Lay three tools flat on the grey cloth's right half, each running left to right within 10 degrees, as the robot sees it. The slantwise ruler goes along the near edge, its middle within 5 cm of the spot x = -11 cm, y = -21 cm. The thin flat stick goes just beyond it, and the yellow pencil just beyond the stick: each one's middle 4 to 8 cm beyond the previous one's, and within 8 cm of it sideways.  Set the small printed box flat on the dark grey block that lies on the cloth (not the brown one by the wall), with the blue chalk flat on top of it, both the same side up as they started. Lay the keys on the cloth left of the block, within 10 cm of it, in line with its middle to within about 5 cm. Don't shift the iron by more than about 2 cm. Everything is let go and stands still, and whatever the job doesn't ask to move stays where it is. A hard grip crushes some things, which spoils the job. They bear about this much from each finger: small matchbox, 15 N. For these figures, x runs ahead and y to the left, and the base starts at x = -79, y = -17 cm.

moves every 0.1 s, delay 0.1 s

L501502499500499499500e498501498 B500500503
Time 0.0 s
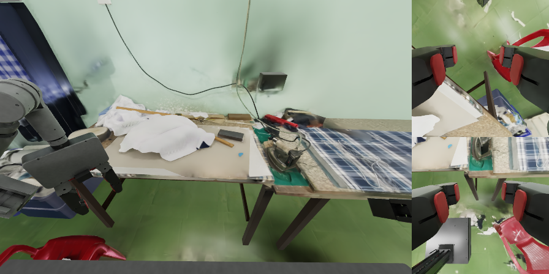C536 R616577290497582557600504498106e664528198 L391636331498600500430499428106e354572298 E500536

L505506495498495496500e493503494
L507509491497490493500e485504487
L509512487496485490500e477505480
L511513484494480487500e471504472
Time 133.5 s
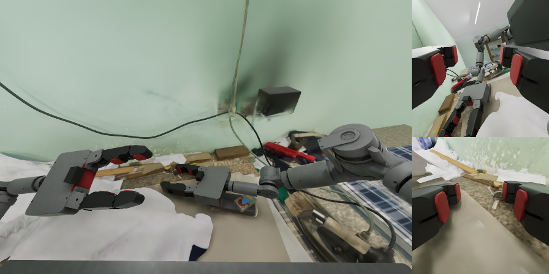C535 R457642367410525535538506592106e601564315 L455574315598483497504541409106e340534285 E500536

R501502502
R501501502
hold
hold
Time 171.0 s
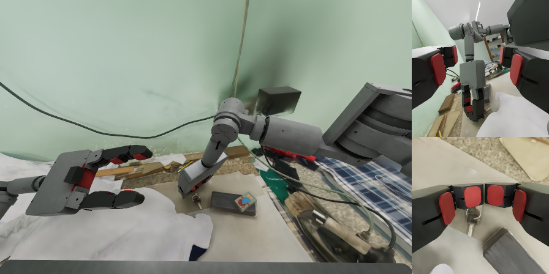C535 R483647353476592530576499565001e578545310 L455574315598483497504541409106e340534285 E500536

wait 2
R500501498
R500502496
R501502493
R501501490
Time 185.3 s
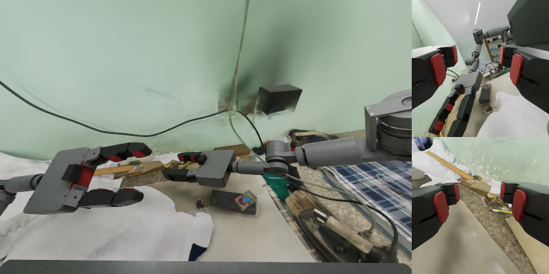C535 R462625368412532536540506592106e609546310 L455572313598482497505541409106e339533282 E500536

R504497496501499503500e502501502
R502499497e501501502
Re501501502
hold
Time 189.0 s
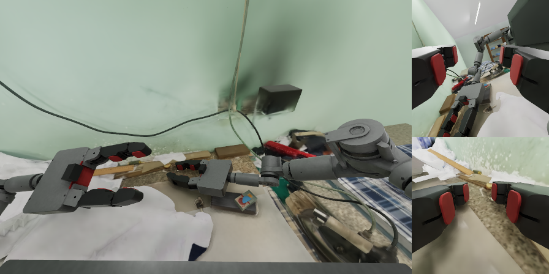C535 R459640371409525534537505593062e602562312 L455572313598483497504541409106e339533282 E500536

R500503500
R500503500
R500503500
R500502500
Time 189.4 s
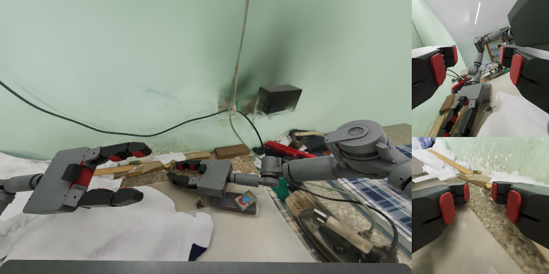C535 R459640371409524535537505593064e602562312 L455572313598483497504541409106e339533282 E500536

hold
hold
R500502500
hold
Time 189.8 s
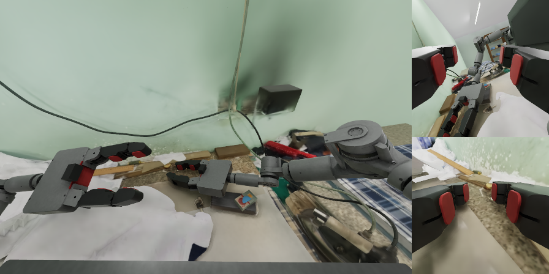C535 R459640371409524535537505593064e602563312 L455572313598483497504541409106e339533282 E500536

hold
hold
hold
hold
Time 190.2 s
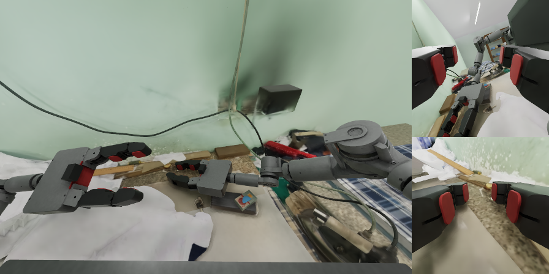C535 R459640371409524535537505593063e602563312 L455572313598483497504541409106e339533282 E500536

hold
hold
hold
hold
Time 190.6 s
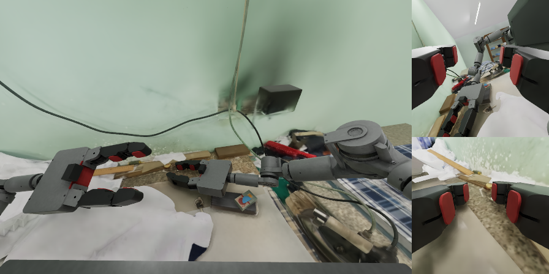C535 R459640371409524535537505593062e602563312 L455572313598483497504541409106e339533282 E500536

hold
hold
hold
hold
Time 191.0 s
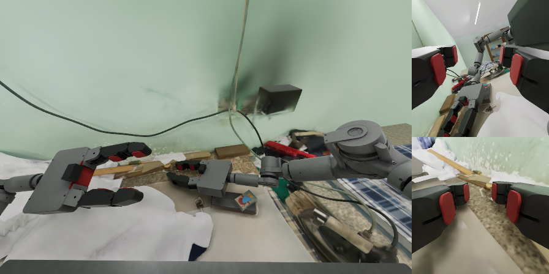C535 R459640371409524535537505593064e602563312 L455572313598483497504541409106e339533282 E500536

hold
hold
hold
hold
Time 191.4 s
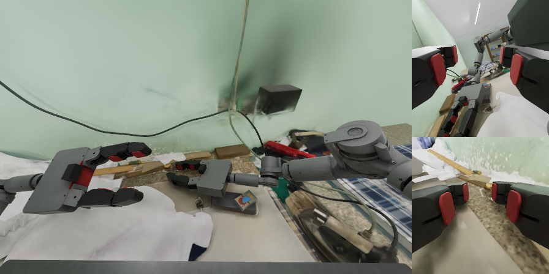C535 R459640371409524535537505593064e602563312 L455572313598483497504541409106e339533282 E500536

hold
hold
hold
hold
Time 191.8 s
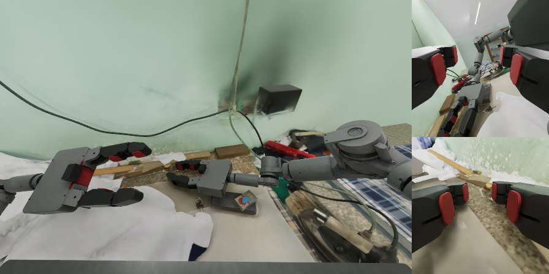C535 R459640371409524535537505593063e602563312 L455572313598483497504541409106e339533282 E500536

hold
hold
hold
hold
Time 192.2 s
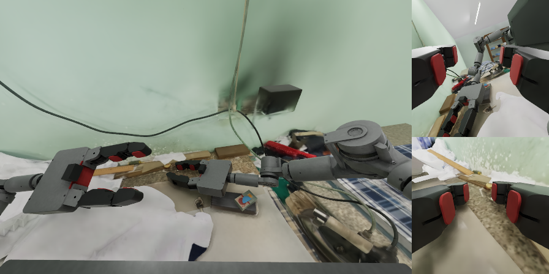C535 R459640371409524535537505593063e602563312 L455572313598483497504541409106e339533282 E500536

hold
hold
hold
hold
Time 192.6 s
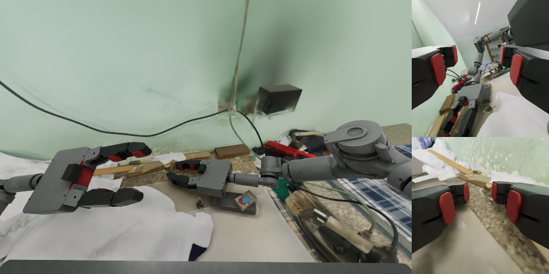C535 R459640371409524535537505593065e602563312 L455572313598483497504541409106e339533282 E500536

hold
hold
hold
hold
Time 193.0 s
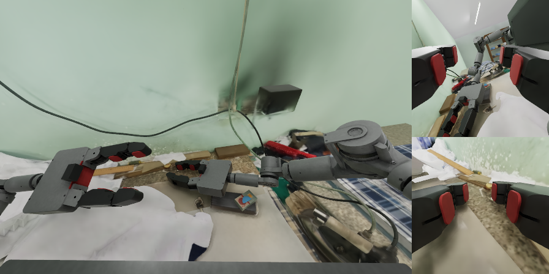C535 R459640371409524535537505593063e602563312 L455572313598483497504541409106e339533282 E500536

hold
hold
hold
hold
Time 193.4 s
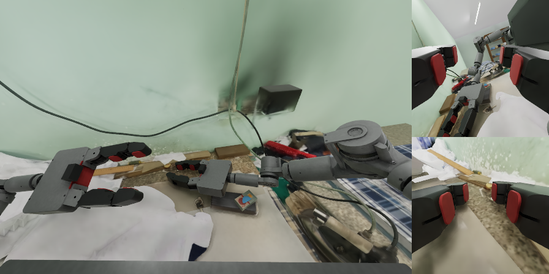C535 R459640371409524535537505593063e602563312 L455572313598483497504541409106e339533282 E500536

hold
hold
hold
hold
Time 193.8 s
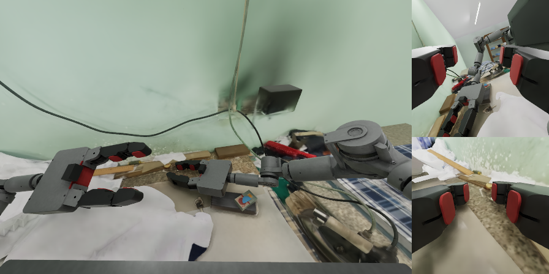C535 R459640371409524535537505593064e602563312 L455572313598483497504541409106e339533282 E500536

hold
hold
hold
hold
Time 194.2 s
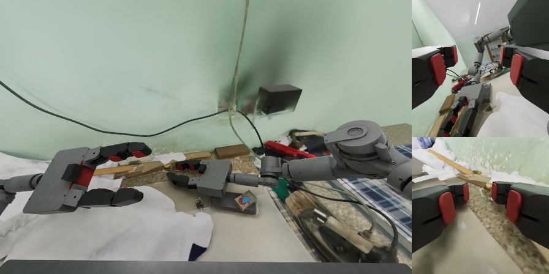C535 R459640371409524535537505593065e602563312 L455572313598483497504541409106e339533282 E500536

hold
R500501499
R499502498
R496502495
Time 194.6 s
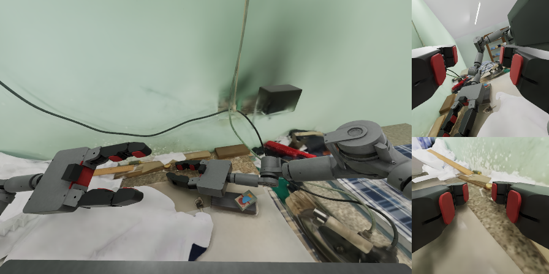C535 R459640371409524535537504593063e602563312 L455572313598483497504541409106e339533282 E500536

R494502492
R492502491
R491501489
R495501493
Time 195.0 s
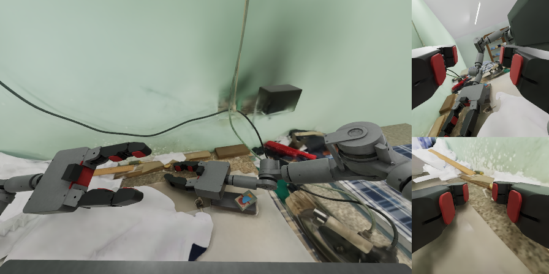C535 R456640368409524535537504593059e602564312 L455572313598483497504541409106e339533282 E500536

R494502494499498500500
R491502493
R493502494
R492502494500498500500
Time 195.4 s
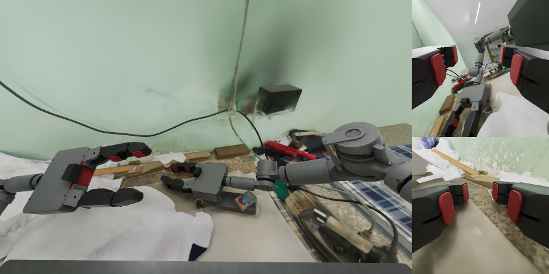C535 R453640366409524533535504593064e600565312 L455572313598483497504541409106e339533282 E500536

R490501493500497500500
R491501494
R491502494500498500500
R489502493500497500500
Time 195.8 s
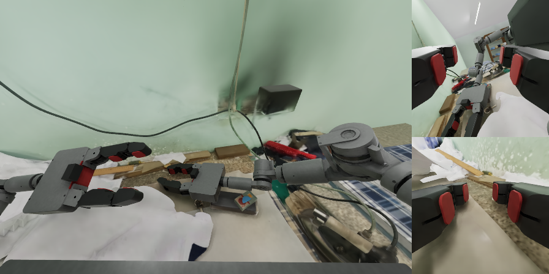C535 R449640363407524530531504595063e596564312 L455572313598483497504541409106e339533282 E500536

R491501494
R491501494499498500505
R489502493499497500500
R491502494e497506499
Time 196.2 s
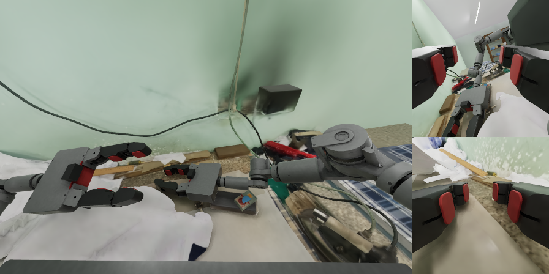C535 R444640361406524526528504596064e593565312 L455572313598483497504541409106e339533282 E500536

R494502496500499500505e501507499
R497498498
R499493499
R501490500499500499505
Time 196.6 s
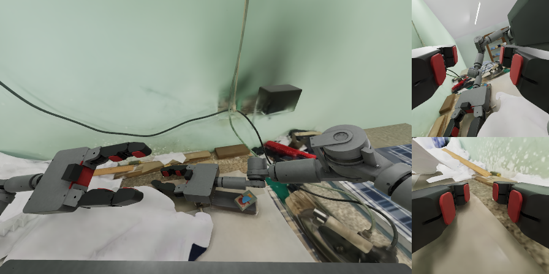C535 R443640359406525525527505596065e593564312 L455572313598483497504541409106e339533282 E500536

R500487500
R500487501e507496501
R503489503501501500540e511498501
R507489505502502500540
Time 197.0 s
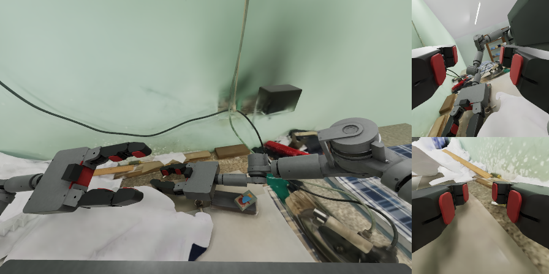C535 R444636359407526525528506596087e595560312 L455572313598483497504541409106e339533282 E500536

R507489505501502499518
R507488506
R507487506501502499500
R506490505e512497500
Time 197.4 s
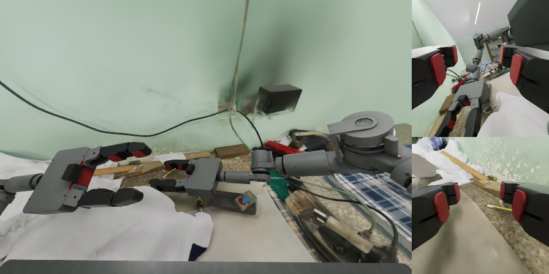C535 R447631362408527529531504595105e599557312 L455572313598483497504541409106e339533282 E500536

R507492505501502499500
R509491507
R509490507501502499500
R509490507501502499500
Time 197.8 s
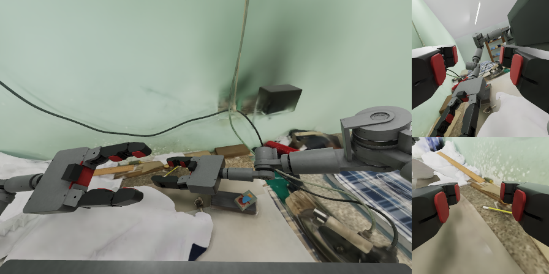C535 R451628364409528531533503594105e603556312 L455572313598483497504541409106e339533282 E500536

R507493505501502499500
R503496502
hold
hold
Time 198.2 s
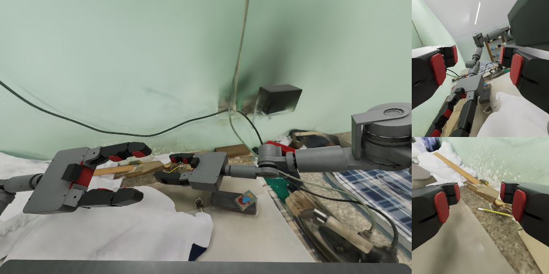C535 R452626365410529533535501594105e606554312 L455572313598483497504541409106e339533282 E500536

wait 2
R499500503e498498500
R498500510500502498500e495497500
R497499518499505496500e494497500
R498500525497508495500e492497500
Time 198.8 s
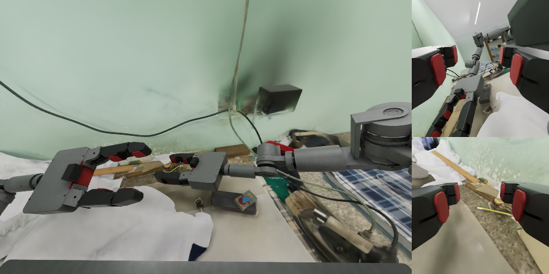C535 R452626369412532536538501592105e604554312 L455572313598483497504541409106e339533282 E500536

R498500527496509494500e489496500
R499501524494509493500e487495499
R499502516493508492500e487495499
R500503509492507491500e485494499
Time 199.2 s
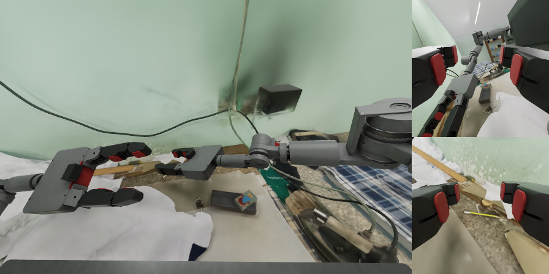C535 R451627379422545544551504586106e599552311 L455572313598483497504541409106e339533282 E500536

R501505499491505491500e486494498
R501505489490504492500e487494498
R500504480489503492500e487494498
R502505476490501493500e488495498
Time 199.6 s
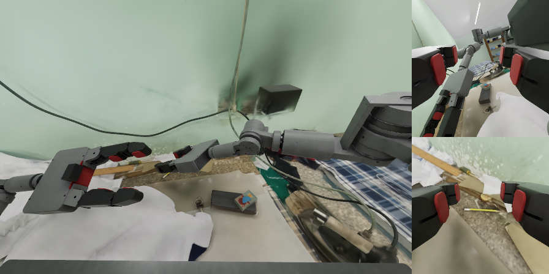C535 R452628376430559541556509582106e594550311 L455572313598483497504541409106e339533282 E500536

R501502475491499494500e491496498
R500501480493499496500e492498499
R501502487496500497500e496499499
R500501494e498500500
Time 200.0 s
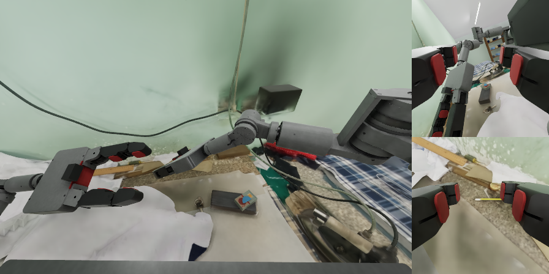C535 R452629367434567534556514581106e591548310 L455572313598483497504541409106e339533282 E500536

hold
hold
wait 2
R498503506499499500469
R496505511498499499469
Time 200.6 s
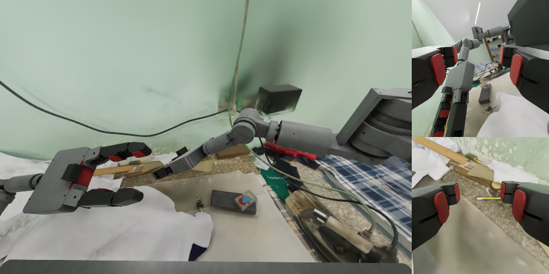C535 R452629370435568534556514582069e588550310 L455572313598483497504541409106e339533282 E500536

R495505511497500499511
R494506509497499499500
R494506510497499498500
R497504506
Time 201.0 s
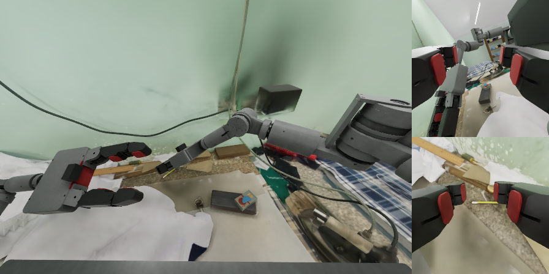C535 R450631375436570531556516581074e584553310 L455572313598483497504541409106e339533282 E500536

R497507503
R498511506
R498512507
R499509505
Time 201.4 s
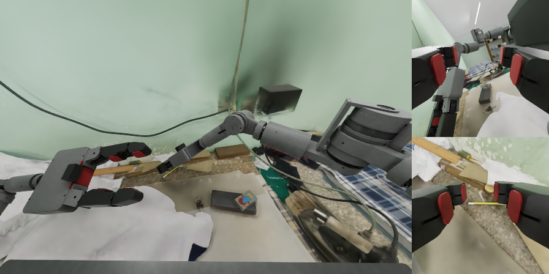C535 R450635377436571530556516581075e580555309 L455572313598483497504541409106e339533282 E500536

R499509502
R499511501
R499510501e500513500
R499509500e501512500
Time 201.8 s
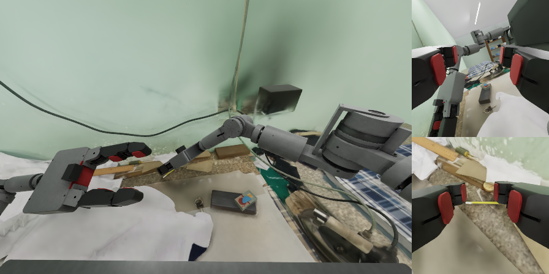C535 R448638377436570530556516581075e579558309 L455572313598483497504541409106e339533282 E500536

R506507497
R510502494
R512502492
R513502492
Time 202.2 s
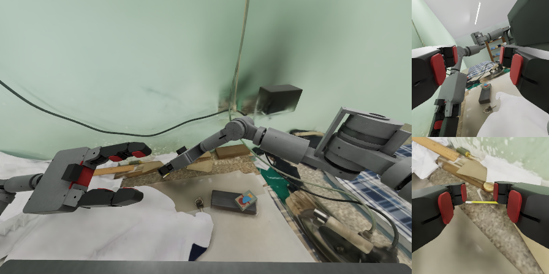C535 R451638375435570530555516582075e583560310 L455572313598483497505541409106e339533282 E500536

R508502495
R507501495
R508501491
R508501493
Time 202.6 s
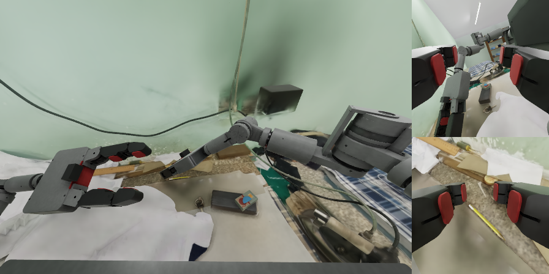C535 R454639372436570530556516581075e588559311 L455572313598483497504541409106e339533282 E500536

R507501492
R507501489
R506501491
R505500491
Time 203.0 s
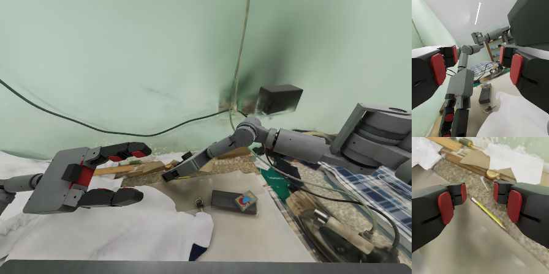C535 R457639368436570530556516581075e593557311 L455572313598483497504541409106e339533282 E500536

R504501489
R503501493e507502501
R502500493e506502501
R503501490
